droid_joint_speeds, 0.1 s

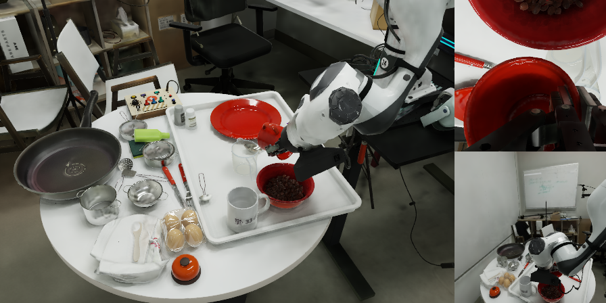R joints 66 45 -36 -107 -12 126 123, 536 199 153, 9 -61 -79, 98 18 -3, 10. Camera 926 915 812, -26 -73 -63, -94 33 0

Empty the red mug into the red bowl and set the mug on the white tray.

[-0.53, -0.47, 0.26, -0.46, 0.59, 0.35, -0.51, 1.00]
